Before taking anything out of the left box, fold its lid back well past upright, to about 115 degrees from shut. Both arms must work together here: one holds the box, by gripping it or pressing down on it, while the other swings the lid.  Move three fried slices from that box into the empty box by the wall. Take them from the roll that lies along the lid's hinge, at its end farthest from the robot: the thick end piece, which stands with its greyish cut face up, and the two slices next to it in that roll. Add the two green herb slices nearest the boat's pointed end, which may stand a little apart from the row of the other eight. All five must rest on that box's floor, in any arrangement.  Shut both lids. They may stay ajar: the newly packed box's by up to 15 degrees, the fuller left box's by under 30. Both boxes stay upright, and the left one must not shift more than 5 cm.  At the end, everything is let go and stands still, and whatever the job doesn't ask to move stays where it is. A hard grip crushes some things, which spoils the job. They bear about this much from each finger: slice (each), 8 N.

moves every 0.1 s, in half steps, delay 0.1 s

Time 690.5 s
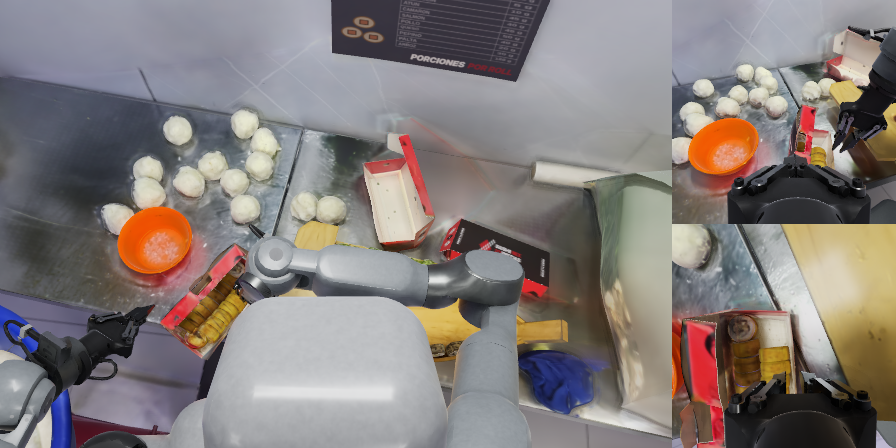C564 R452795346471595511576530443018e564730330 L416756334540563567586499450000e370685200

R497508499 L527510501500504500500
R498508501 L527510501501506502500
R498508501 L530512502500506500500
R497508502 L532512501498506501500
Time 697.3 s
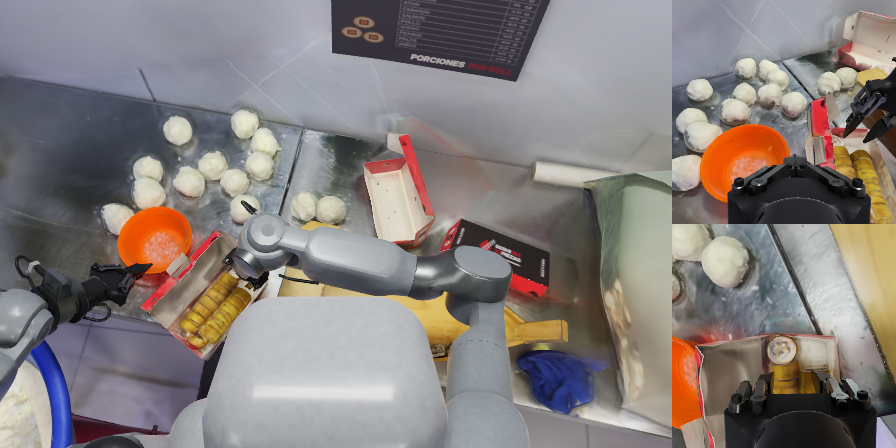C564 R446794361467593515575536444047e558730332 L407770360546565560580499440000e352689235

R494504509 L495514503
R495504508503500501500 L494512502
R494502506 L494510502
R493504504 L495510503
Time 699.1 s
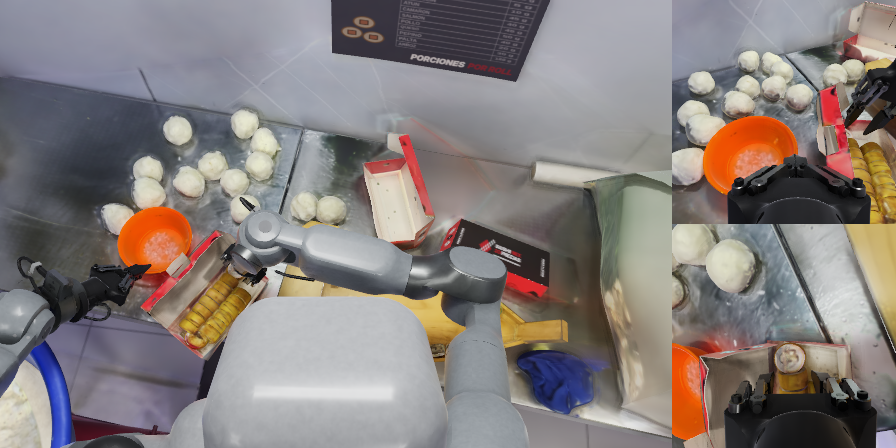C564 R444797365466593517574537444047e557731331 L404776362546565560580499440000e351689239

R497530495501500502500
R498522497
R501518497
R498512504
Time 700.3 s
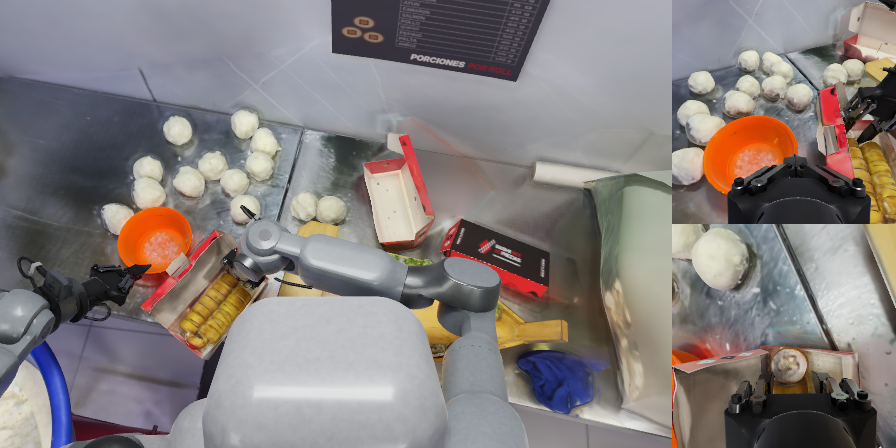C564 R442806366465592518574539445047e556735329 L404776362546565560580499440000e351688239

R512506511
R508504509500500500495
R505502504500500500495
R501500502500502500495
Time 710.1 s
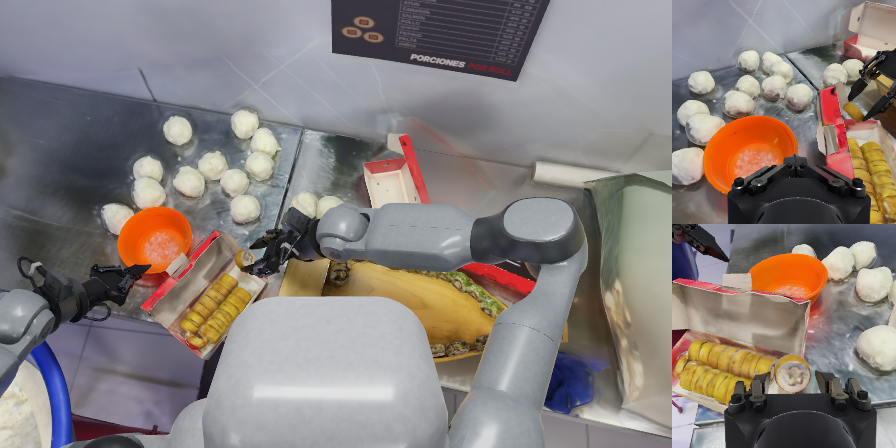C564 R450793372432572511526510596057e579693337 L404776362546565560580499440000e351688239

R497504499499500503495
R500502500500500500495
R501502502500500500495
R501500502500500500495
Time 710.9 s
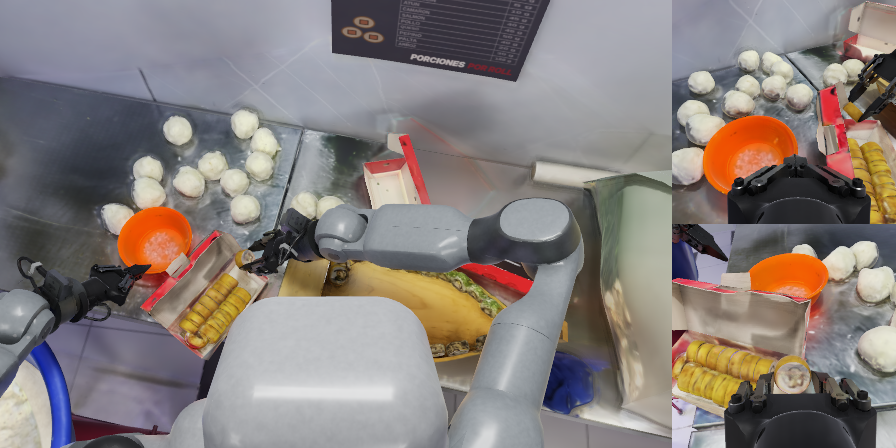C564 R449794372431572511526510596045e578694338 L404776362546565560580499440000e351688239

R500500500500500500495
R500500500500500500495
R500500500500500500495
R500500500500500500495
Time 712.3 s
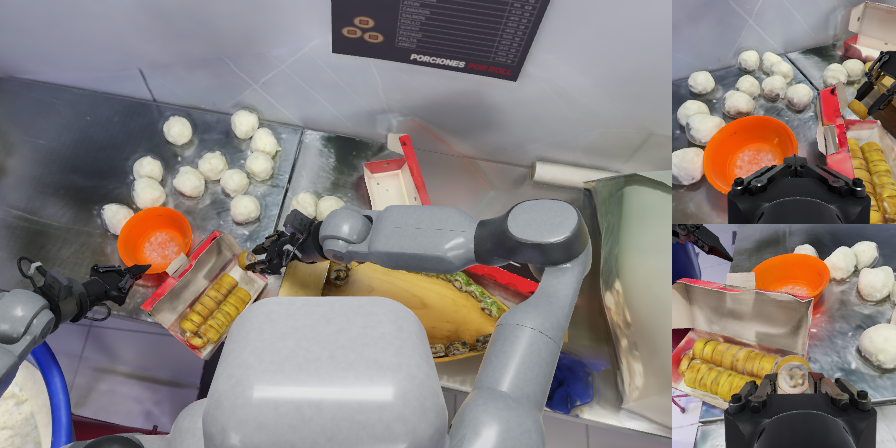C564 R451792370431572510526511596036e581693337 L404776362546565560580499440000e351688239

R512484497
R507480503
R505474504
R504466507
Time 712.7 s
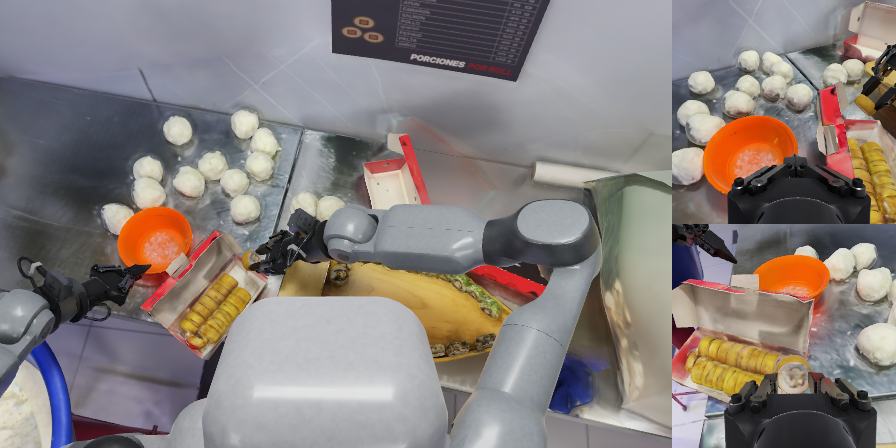C564 R454789369432572510526511596036e583691335 L404776362546565560580499440000e351688239

R503466505
R504466502
R501474502e502472499
R502474503e500470500
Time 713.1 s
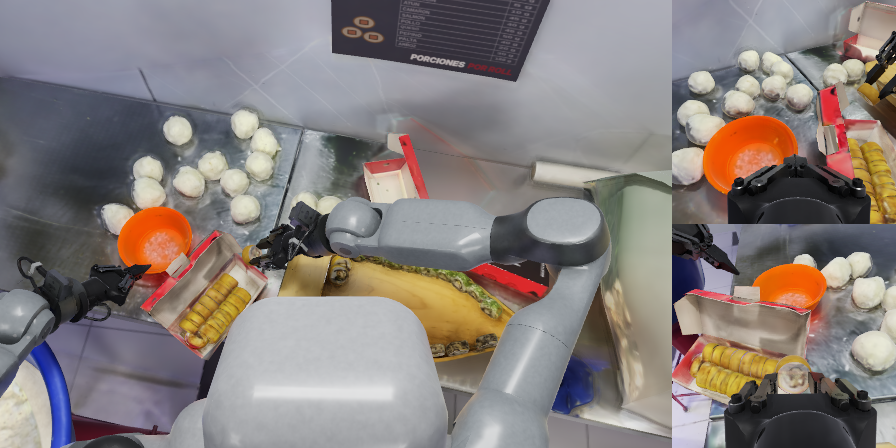C564 R455783370431572511526511596036e585688335 L404776362546565560580499440000e351688239

R504472502
R504468502
R505468504
R502466503
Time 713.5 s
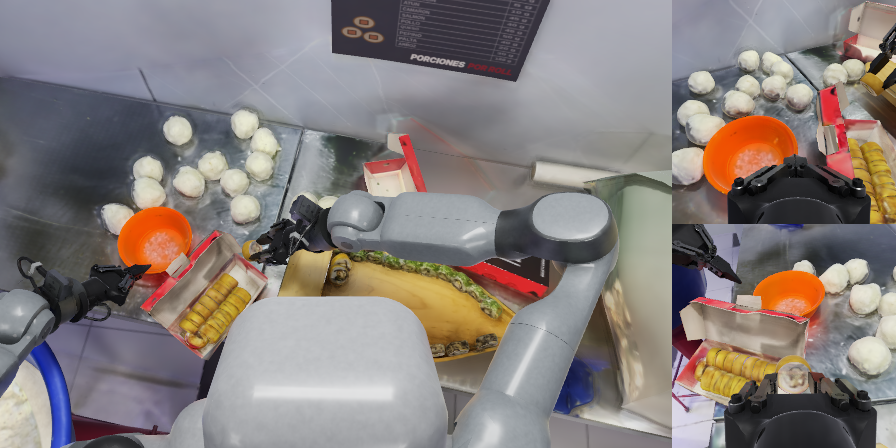C564 R455778370432572511526510596036e586683334 L404776362546565560580499440000e351688239

R502466503
R499476503e499470498
R499488503e496478501
hold
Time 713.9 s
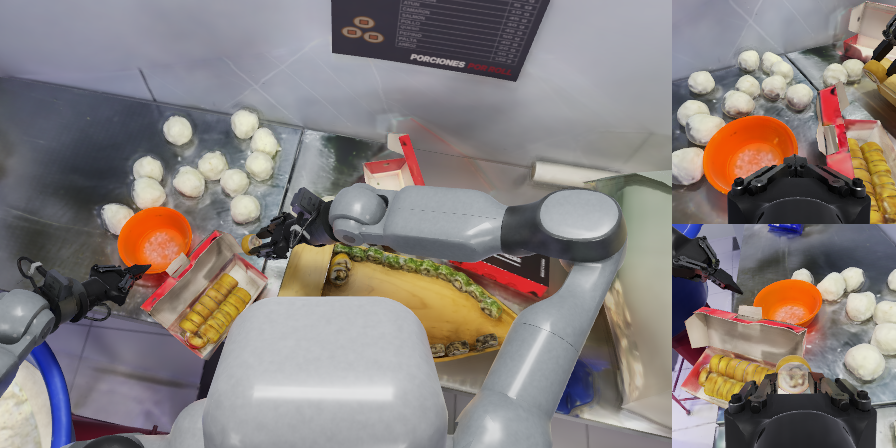C564 R456773371431572511526510596036e587679334 L404776362546565560580499440000e351688239

hold
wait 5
R502500503502498499500e500498500
R509504518507494496500e497494502
R523508540514488488500e491486504
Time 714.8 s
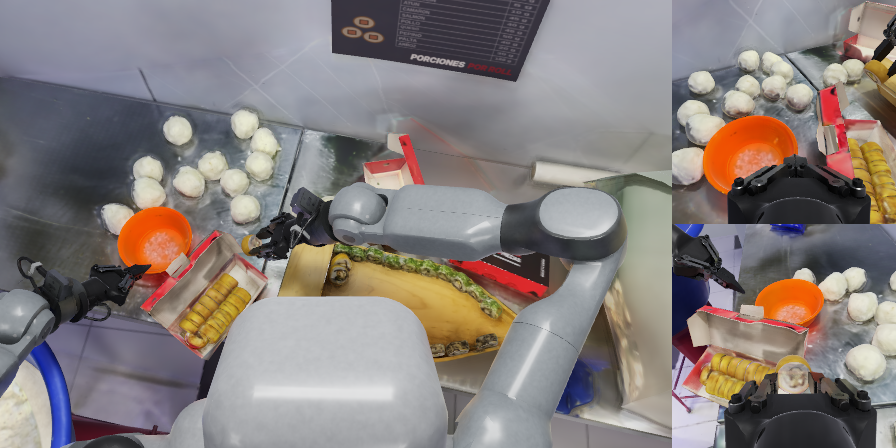C564 R456773371432572510524509597036e586678334 L404776362546565560580499440000e351688239

R540512558520482482500e484478505
R555514574522478476500e483472506
R577518588524476468500e478468507
R597514601525476462500e476464506
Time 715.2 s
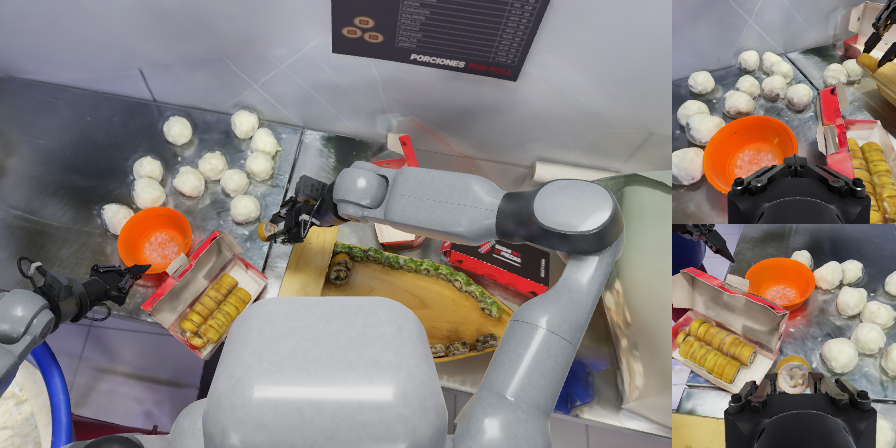C564 R465776382441580511509494599036e583674335 L404776362546565560580499440000e351688239

R617508610524478456500e474460505
R636498617523482451500e474460505
R646484617522488450500e475460502
R649470608518494450500e477464501
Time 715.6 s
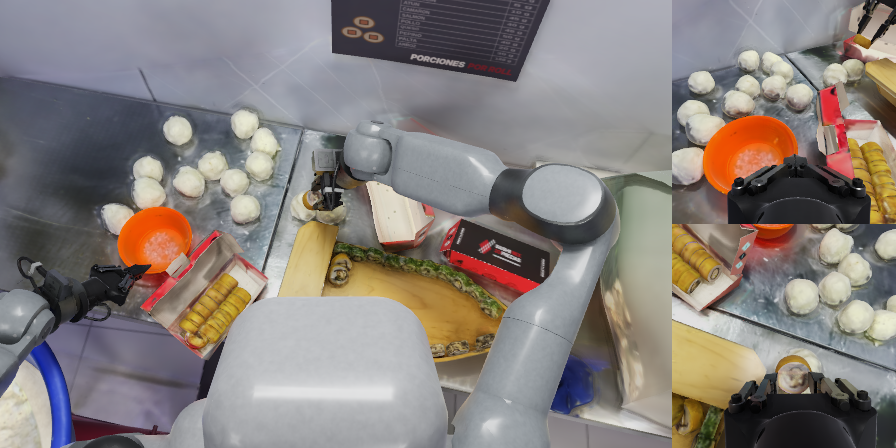C564 R491778403468593517488478597036e578666336 L404776362546565560580499440000e351688239

R639458596515498454500e478468500
R620454582513500461500e481472500
R593458561509502470500e486478500
R556470538506502484500e492486498
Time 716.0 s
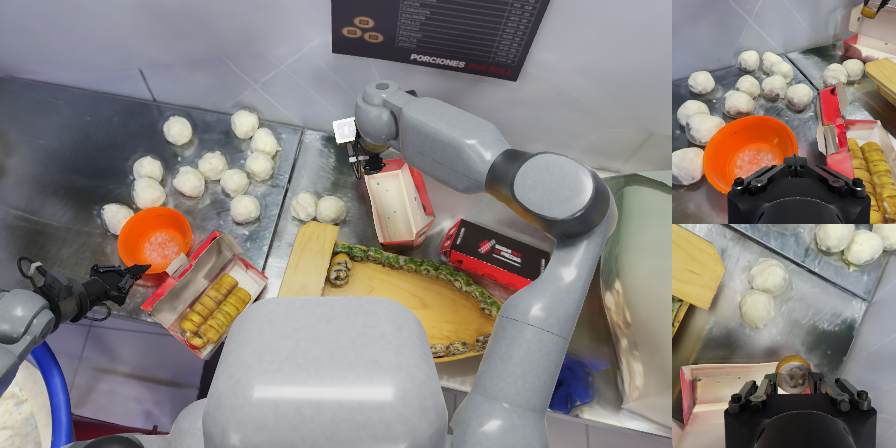C564 R518770420497597525478475594036e574660336 L404776362546565560580499440000e351688239

R523486516503502493500e497494499
R508496505
R502500503
hold
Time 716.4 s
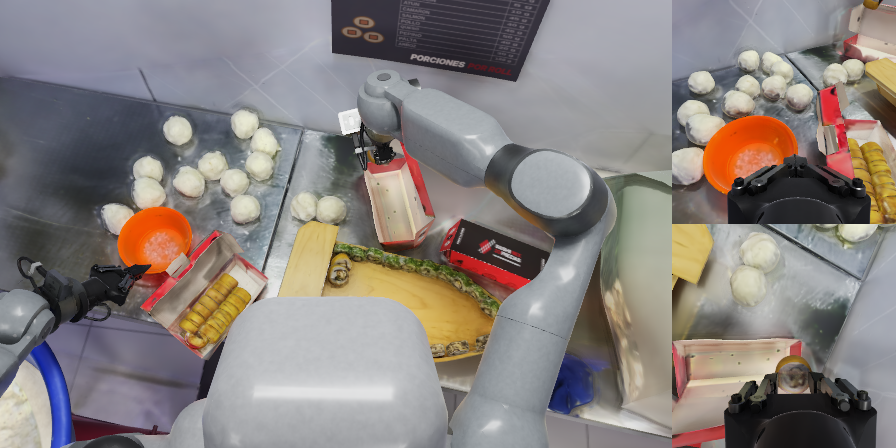C564 R523768423503596526477475594036e573659336 L404776362546565560580499440000e351688239

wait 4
R503512501
R506522501
R508530502
R512530504
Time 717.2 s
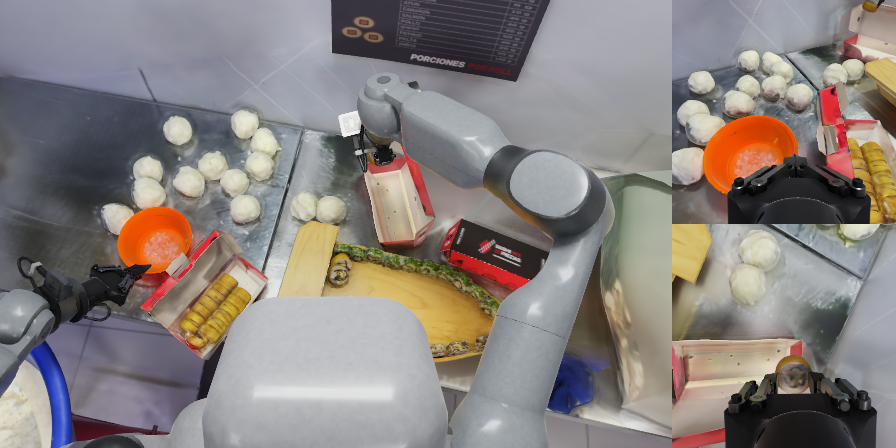C564 R523770423503596527477475594036e573661336 L404776362546565560580499440000e351688239

R514532503
R514532503
R513530501500498500500e495504503
R511526502e494500502
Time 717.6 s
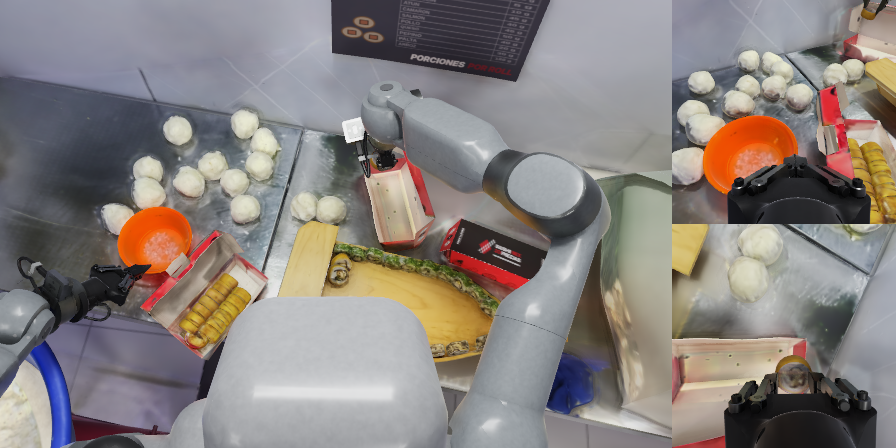C564 R525776424502596527477475594036e574664337 L404776362546565560580499440000e351688239

R511524502
R508526505
R510532501
R510532501
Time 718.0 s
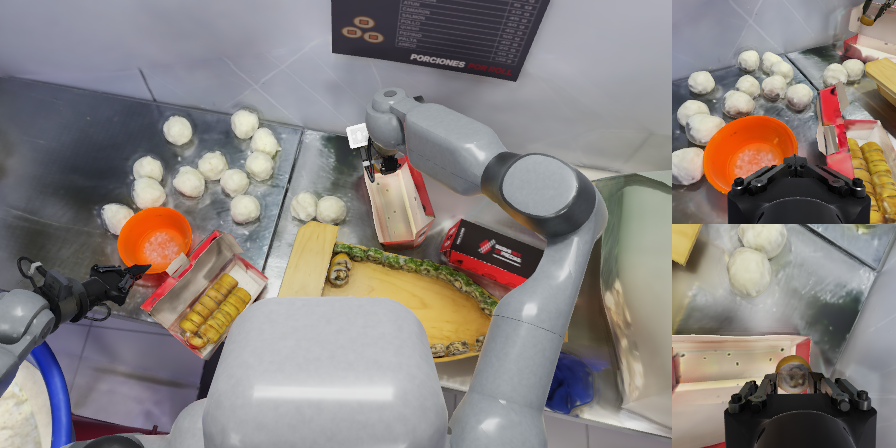C564 R527781425502596527477474594036e573665338 L404776362546565560580499440000e351688239

R509532503
R509532503
R511532502
R507524500
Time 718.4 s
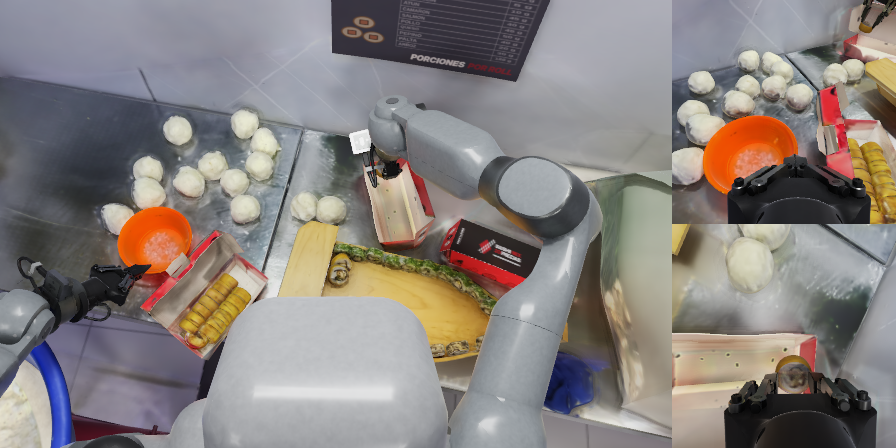C564 R528787425502596527477474594036e573668339 L404776362546565560580499440000e351688239

R506524501e491504504
R504526507e487506506
R506530506
R505532504
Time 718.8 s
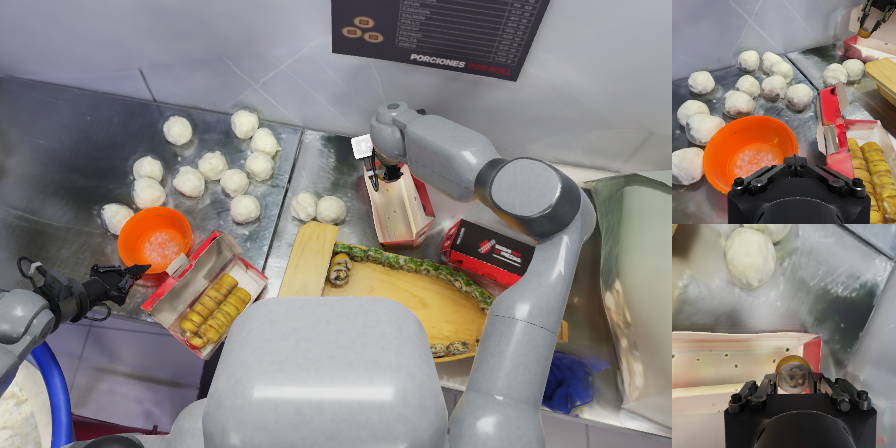C564 R529792426502596527476474594036e571671340 L404776362546565560580499440000e351688239

R504532502
R504532502
R501520502
R502520503
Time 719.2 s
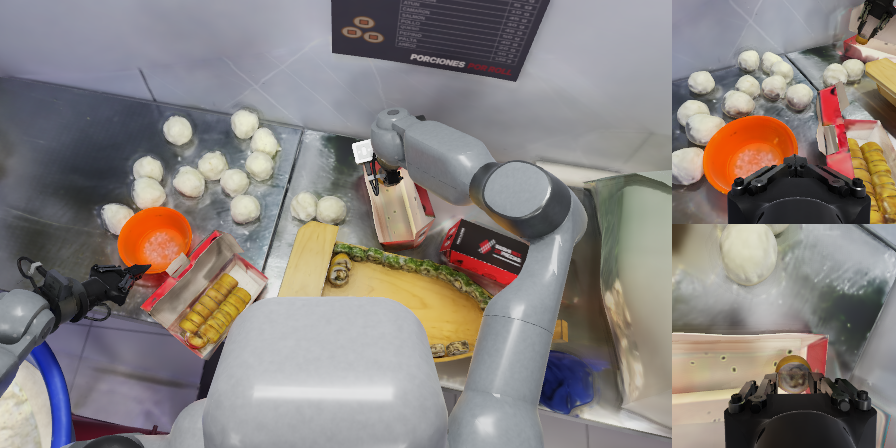C564 R529798426502596527477475594036e570674341 L404776362546565560580499440000e351688239

R502524506
R503532505
R504522502
R504516502
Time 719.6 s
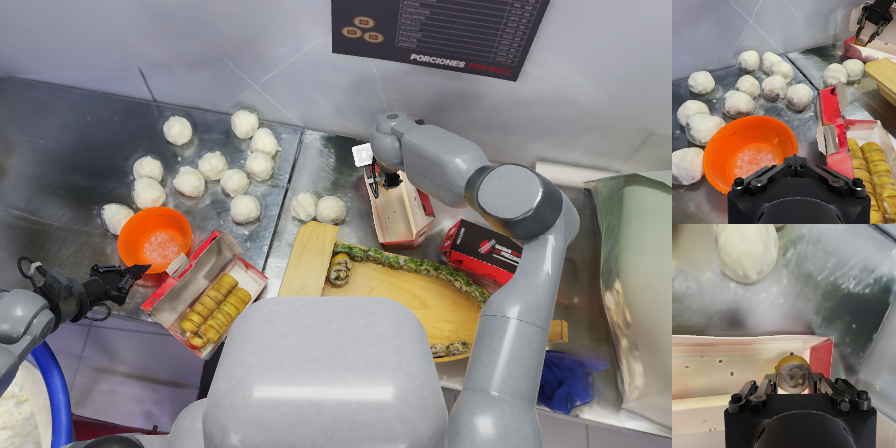C564 R530802427502596527477475594036e569677341 L404776362546565560580499440000e351688239

R502512503
R501514502
R501514502
R502508503500500500511
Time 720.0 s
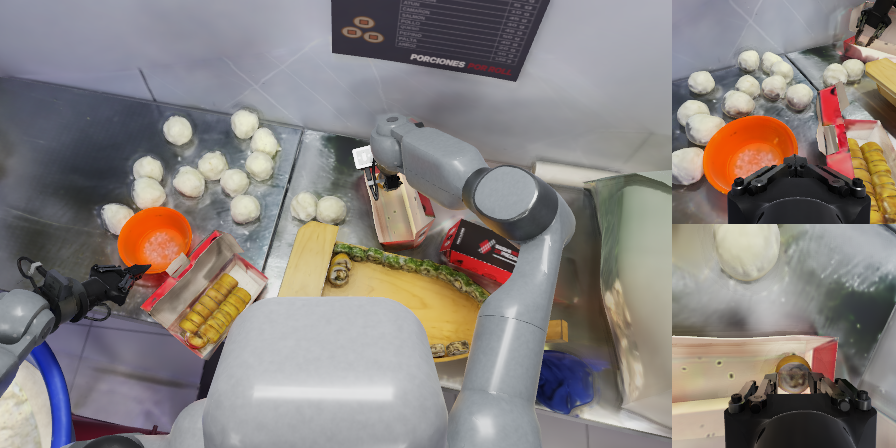C564 R530805428502596527477475594036e568679342 L404776362546565560580499440000e351688239

R503504501500500500511
R503502501500500500508
hold
hold
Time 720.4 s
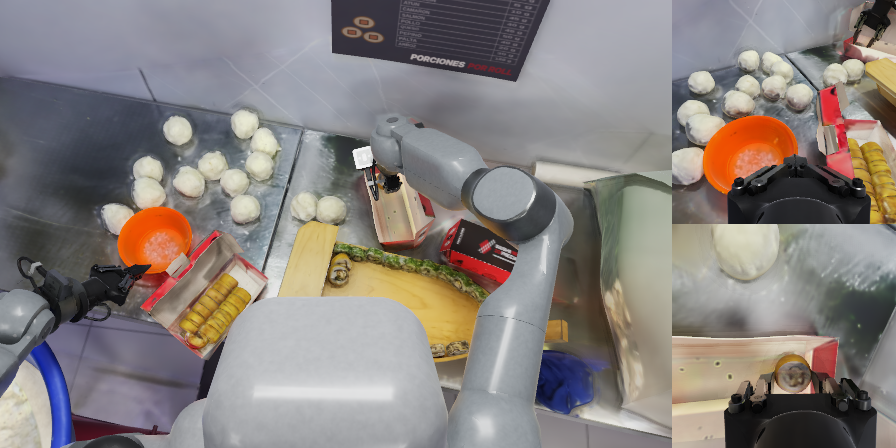C564 R530805428502596527477475594046e568680342 L404776362546565560580499440000e351688239

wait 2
R501488497
R499476496
R498468497
R498466497
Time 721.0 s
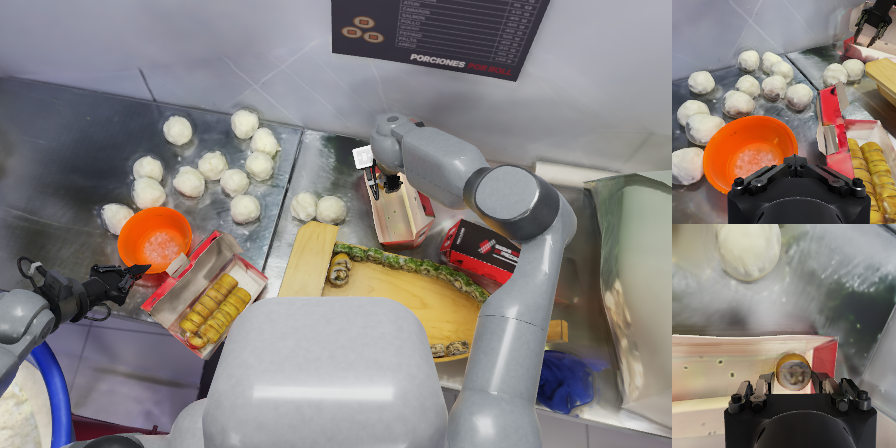C564 R530803427502596527476475594046e568678341 L404776362546565560580499440000e351688239

R498466497
R499478498
R499478498501500502495
R497474495500500500495
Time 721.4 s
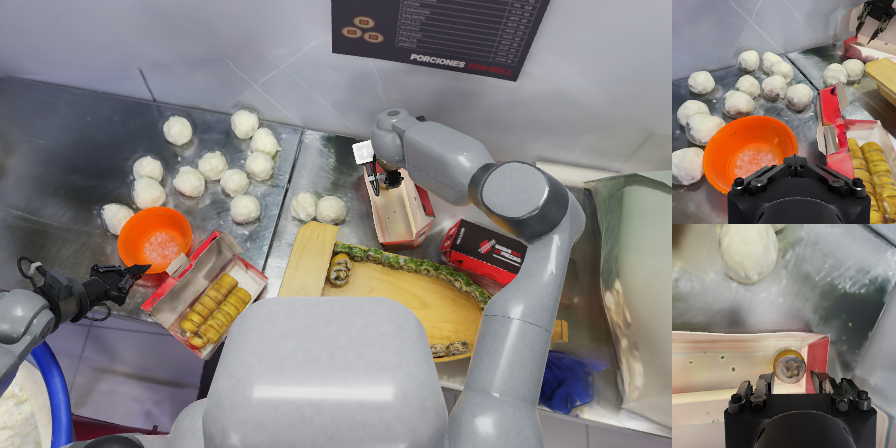C564 R530798427502596527476475594046e570674341 L404776362546565560580499440000e351688239

R496466498500500500495
R493466497501500502495
R495466496501500502495
R497466495500500500495
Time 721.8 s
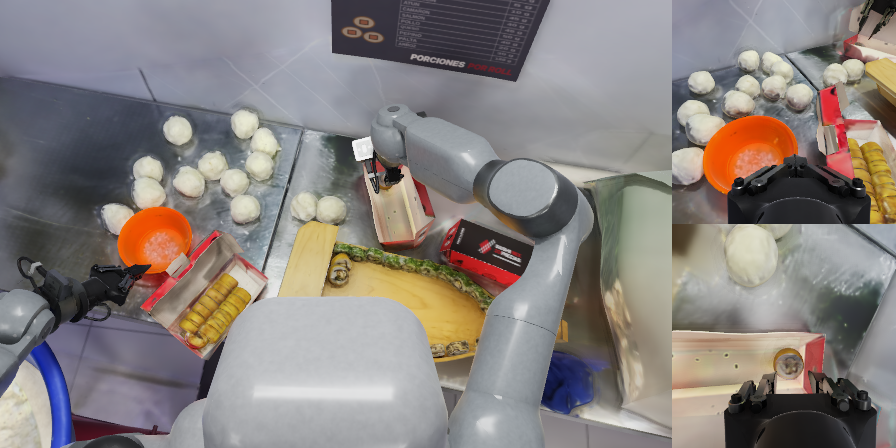C564 R529793426502596527476474594039e571671340 L404776362546565560580499440000e351688239

R496474498500500500495
R493474500501500502495
R492472498499502503495
R489466498498502501495
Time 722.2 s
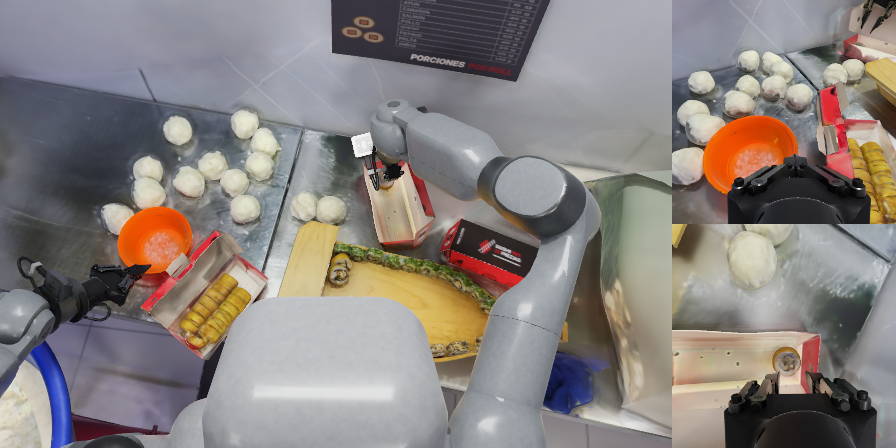C564 R529788425502596527476475594033e572667339 L404776362546565560580499440000e351688239

R488466500500500500495
R486466500
R486468497
R486468497
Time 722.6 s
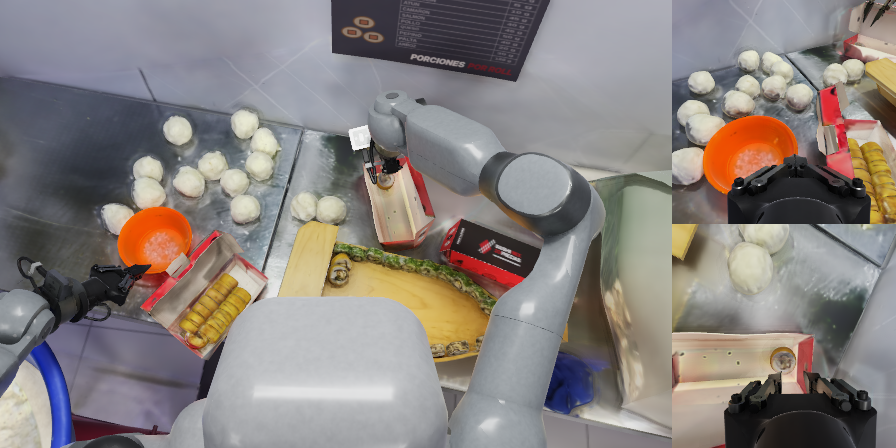C564 R527782425502596526477475594028e572664338 L404776362546565560580499440000e351688239

R487472499e491474497
R493484500e489480498
R499492503
hold
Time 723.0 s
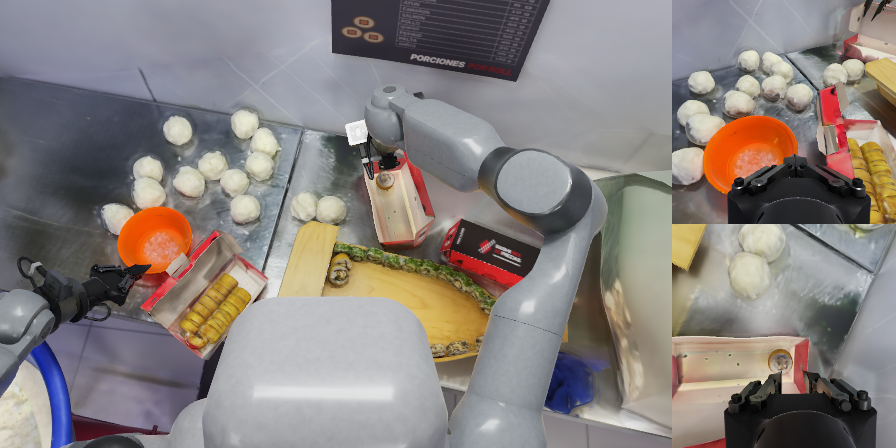C564 R526778424502596526477475594028e571661337 L404776362546565560580499440000e351688239

hold
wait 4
R492502498501500502500e500500500
R468506492501500509500e500502500
R439510483501500516500e501506502
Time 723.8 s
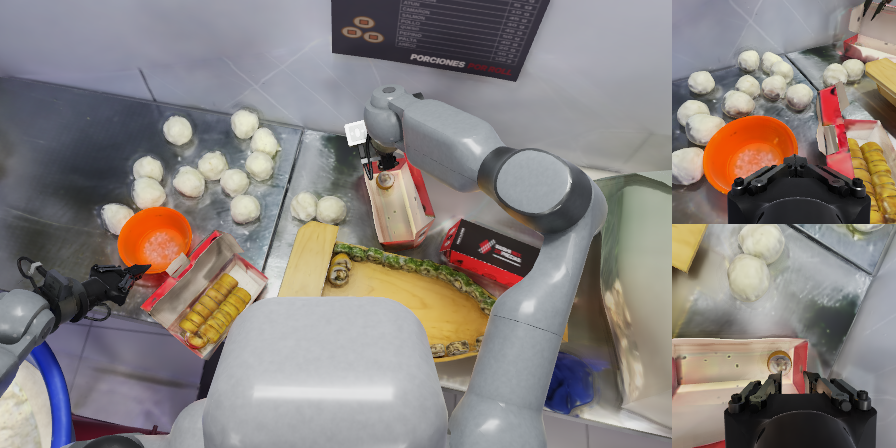C564 R524778424500596527477474594028e571660337 L404776362546565560580499440000e351688239

R412514474501500523500e501510502
R387514462500500529500e502512503
R372512450500502533500e502514503
R359504441499506539500e504516502
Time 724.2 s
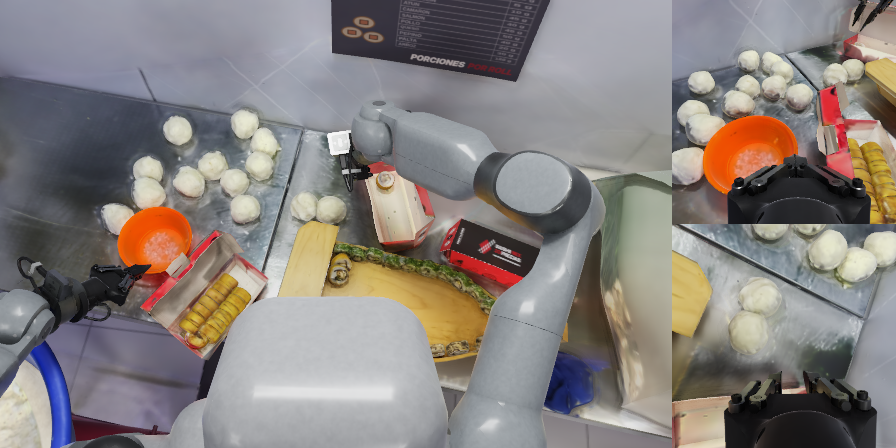C564 R504780419483594529483469593028e571662338 L404776362546565560580499440000e351688239

R358498433497508540500e505518504
R359490427495512539500e505520504
R367482420492516539500e505520504
R380478416491520537500e505520504
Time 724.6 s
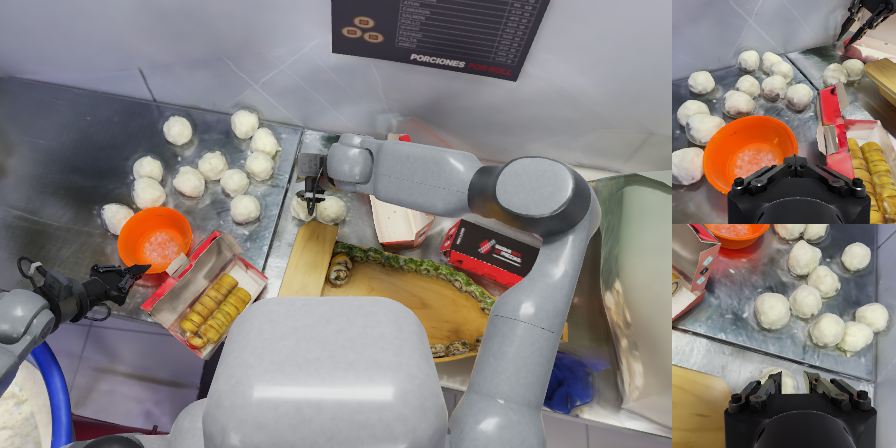C564 R475778406459586530501467595028e571665338 L404776362546565560580499440000e351688239

R400476412489522534500e507520503
R417480409485524529500e507520503
R437482410484526523500e504520502
R453486406483526518500e504520502
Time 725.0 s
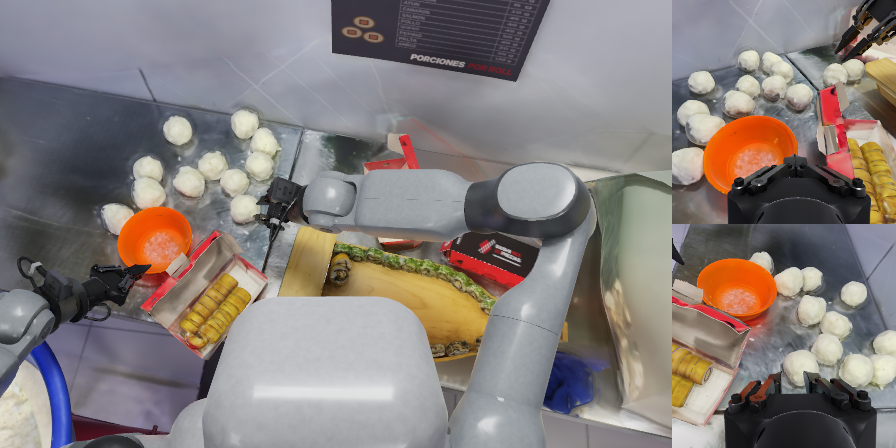C564 R456773390446578533526478594028e572669339 L404776362546565560580499440000e351688239

R472492406483524511500e506520501
R487498406482522505500e506520501
R498502408482520502500e506520501
R507504412483518499500e506518501
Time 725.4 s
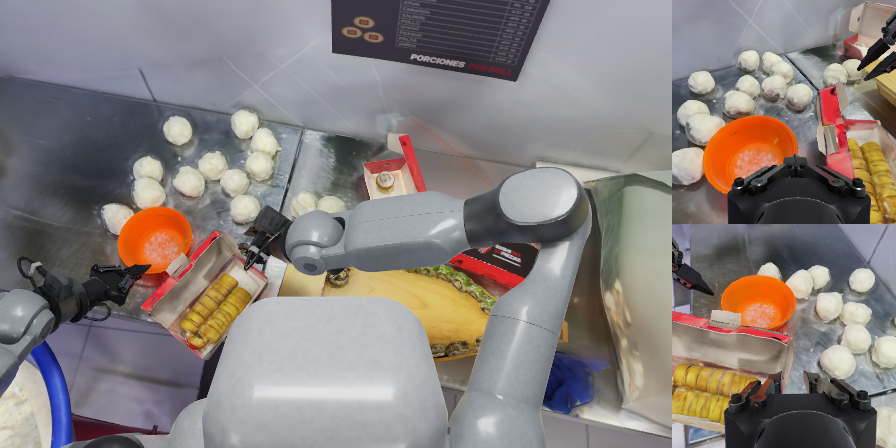C564 R452772372448578534545491589028e573672339 L404776362546565560580499440000e351688239

R515504416483514496500e504514499
R516504430487510494500e504512499
R516504444490508495500e504510499
R512502456493506497500e504508499
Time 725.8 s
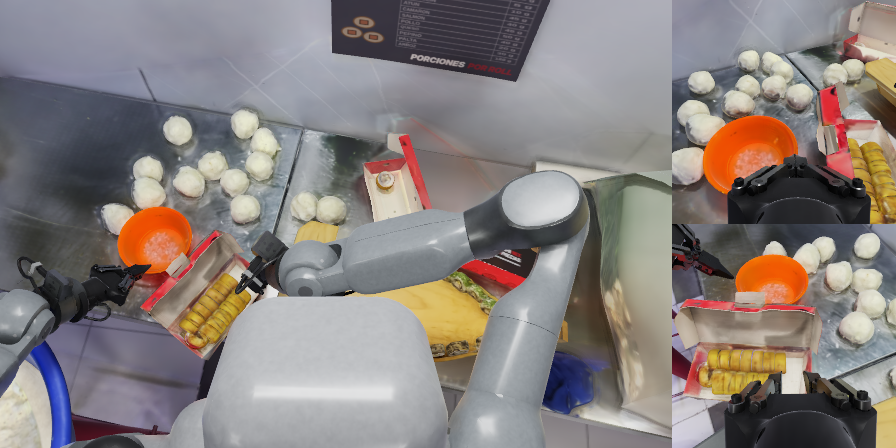C564 R455774357454583531554499584028e573675340 L404776362546565560580499440000e351688239

R507500474e504506499
R502500489e502504499
hold
hold
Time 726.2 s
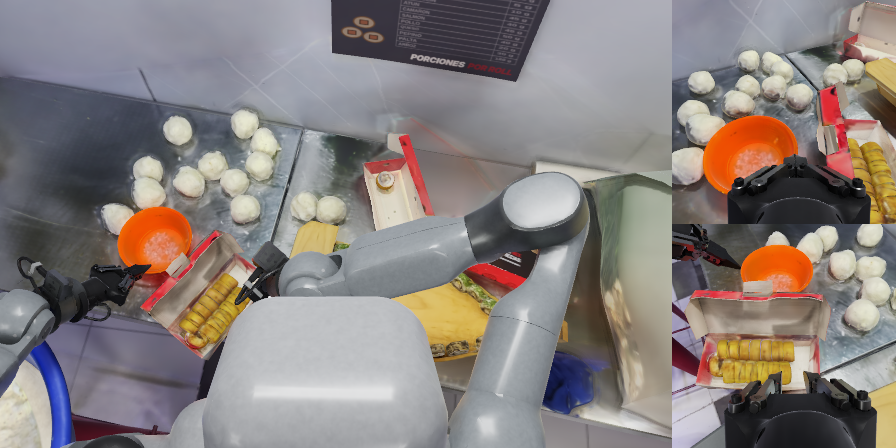C564 R457774352456584530555500583028e573676340 L404776362546565560580499440000e351688239

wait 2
R495510503
R490520507
R486526507499500498500
R486528507e472498509
